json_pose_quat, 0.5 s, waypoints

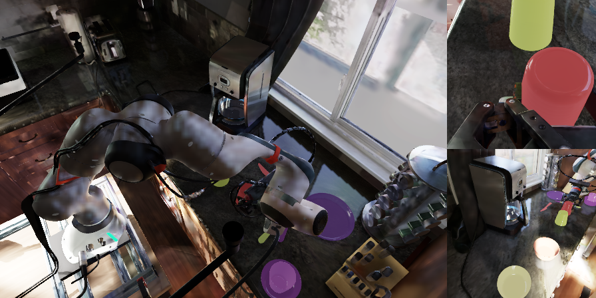R 477 -225 49, -5 79 -61, 100 7 1, 67. Camera 107 -614 915, 37 54 -76, 82 -57 0
{"arm": {"position": [0.477, -0.225, 0.049], "rotation": [0.323, -0.610, -0.656, -0.304], "gripper": 0.067}}

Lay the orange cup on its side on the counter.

{"arm": {"position": [0.476, -0.225, 0.069], "rotation": [0.324, -0.612, -0.654, -0.305], "gripper": 0.027}}
